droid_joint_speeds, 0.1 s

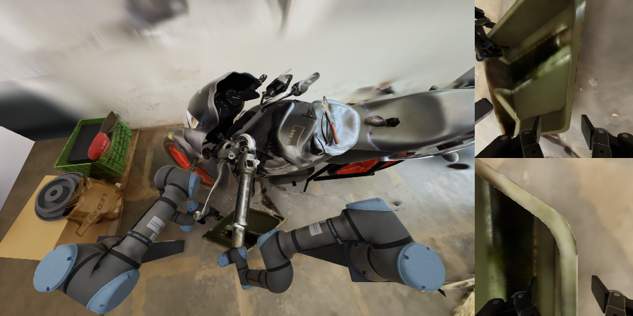R joints 18 -218 -27 -42 87 -142, -25 22 72, 12 -25 -96, -93 31 -20, 70. L joints -111 -202 -94 32 58 -157, 227 145 246, -10 -52 -85, 69 57 -44, 55. Camera 80 -19 1567, 44 2 -90, 0 -100 -2

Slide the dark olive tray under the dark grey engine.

[0.00, 0.00, 0.01, -0.01, 0.00, 0.00, 0.24, -0.01, -0.01, 0.02, -0.02, 0.01, -0.01, 0.37]
